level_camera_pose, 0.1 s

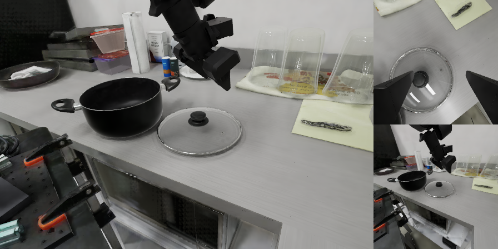R 54 186 477, 42 88 21, 44 1 -90, 86. Camera 359, -4 54 84, 100 7 0
R513547369542588521544501410086

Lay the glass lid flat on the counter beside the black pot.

R513548370542588521545500410086
